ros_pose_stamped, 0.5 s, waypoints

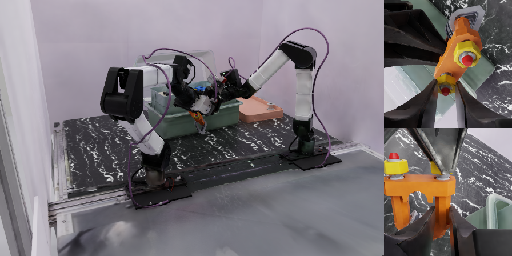R 233 63 156, -16 97 -15, 87 22 45, 17. L 200 99 191, 35 -62 -70, -27 65 -71, 22. Camera -919 553 583, 86 -35 -37, -38 -93 0
right_pose: {position: {x: 0.2334, y: 0.0632, z: 0.1563}, orientation: {x: -0.342, y: -0.678, z: -0.524, w: 0.385}}
right_gripper: {position: 0.0168}
left_pose: {position: {x: 0.2004, y: 0.0990, z: 0.1907}, orientation: {x: -0.197, y: 0.901, z: -0.369, w: 0.115}}
left_gripper: {position: 0.0217}

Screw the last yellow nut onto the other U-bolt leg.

right_pose: {position: {x: 0.2320, y: 0.0626, z: 0.1547}, orientation: {x: -0.345, y: -0.679, z: -0.519, w: 0.389}}
right_gripper: {position: 0.0000}
left_pose: {position: {x: 0.1979, y: 0.1006, z: 0.1930}, orientation: {x: -0.195, y: 0.904, z: -0.363, w: 0.114}}
left_gripper: {position: 0.0000}
